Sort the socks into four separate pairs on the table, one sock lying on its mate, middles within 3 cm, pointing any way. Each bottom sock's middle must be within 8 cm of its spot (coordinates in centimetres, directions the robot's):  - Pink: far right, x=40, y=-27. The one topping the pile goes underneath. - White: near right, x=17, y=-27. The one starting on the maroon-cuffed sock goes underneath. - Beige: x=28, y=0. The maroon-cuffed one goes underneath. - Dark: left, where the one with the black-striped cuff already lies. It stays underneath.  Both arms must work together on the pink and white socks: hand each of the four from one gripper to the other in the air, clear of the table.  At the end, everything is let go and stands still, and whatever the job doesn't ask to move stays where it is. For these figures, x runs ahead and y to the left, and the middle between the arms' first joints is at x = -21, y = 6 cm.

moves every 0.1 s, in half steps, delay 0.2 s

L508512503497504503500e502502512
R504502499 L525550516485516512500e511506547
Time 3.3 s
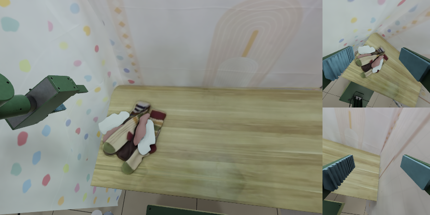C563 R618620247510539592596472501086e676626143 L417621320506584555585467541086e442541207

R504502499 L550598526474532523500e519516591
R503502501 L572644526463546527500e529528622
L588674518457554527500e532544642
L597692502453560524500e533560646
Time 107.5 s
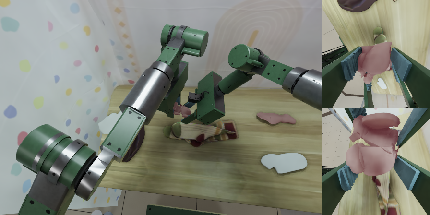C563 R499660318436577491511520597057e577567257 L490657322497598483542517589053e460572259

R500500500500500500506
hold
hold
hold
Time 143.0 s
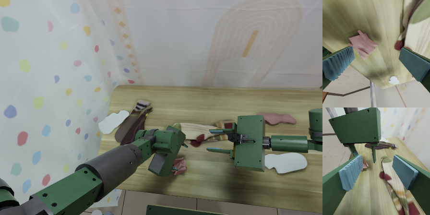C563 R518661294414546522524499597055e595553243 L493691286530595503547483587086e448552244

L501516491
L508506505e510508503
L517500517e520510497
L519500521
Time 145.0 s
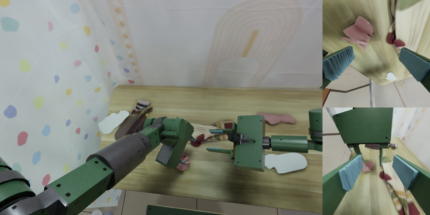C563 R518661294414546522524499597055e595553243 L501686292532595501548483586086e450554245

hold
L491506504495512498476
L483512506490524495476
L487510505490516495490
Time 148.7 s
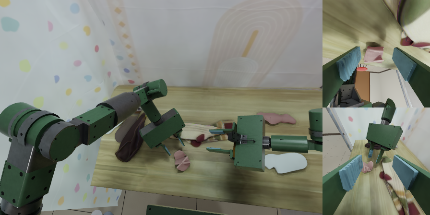C563 R518661294414546522524499597055e595553243 L489696296533586461587489548059e445573272

L505512496508508499500
L503510497
L502510495
L502510495
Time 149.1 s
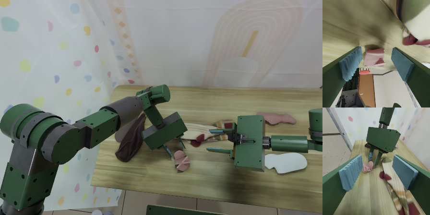C563 R518661294414546522524499597055e595553243 L490699295531588463589486543056e446572271

L503510497
L503508497
L503508497
L503506497
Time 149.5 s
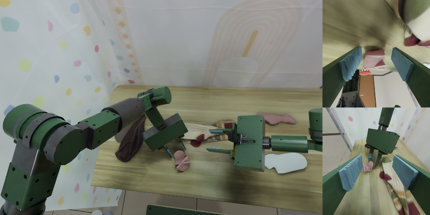C563 R518661294414546522524499597055e595553243 L491700295531588464589486542056e447573271

L503506497
L503506497
L501506497
L501506497
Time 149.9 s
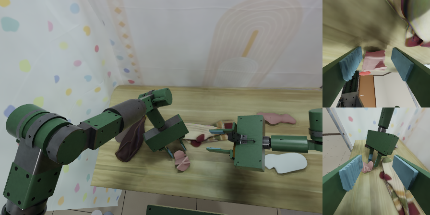C563 R518661294414546522524499597055e595553243 L491701294531588464589486542056e447574272

L503506497
L503506497
L501506497
L501506497
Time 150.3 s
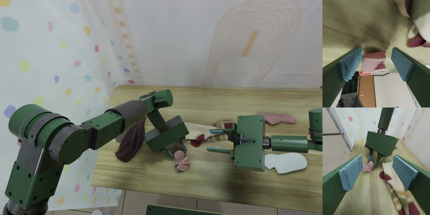C563 R518661294414546522524499597055e595553243 L492702294531588464589486542056e448574272

L503506497
L501504497
L499502498500500500495
L500500500499500498495
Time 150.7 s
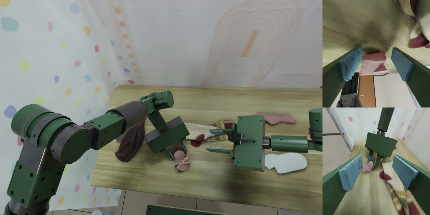C563 R518661294414546522524499597055e595553243 L492704293531588464590486542056e448575272

L500500500499500498493
L502500499500500500493
L500500500500500500493
L500500500500500500493
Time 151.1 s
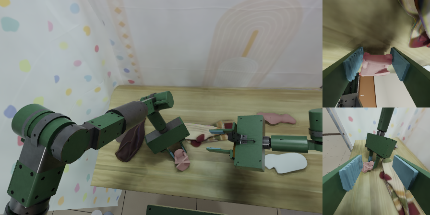C563 R518661294414546522524499597055e595553243 L492704293532588463590485542047e448575272

L500500500500500500493
L500500500500500500493
L500500500500500500495
L500500500500500500495
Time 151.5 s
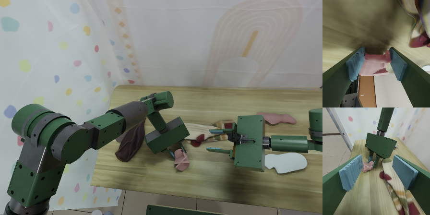C563 R518661294414546522524499597055e595553243 L492704293532588463590485542044e448575272

L500500500500500500506
hold
hold
hold
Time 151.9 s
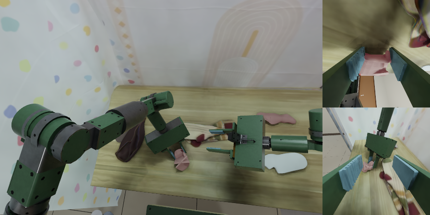C563 R518661294414546522524499597055e595553243 L492704293532588463590485542044e449574271

L489496500507492508500
L478490500515484516500
L485492499511490511500
L484496502508490510500
L475498501509486512500
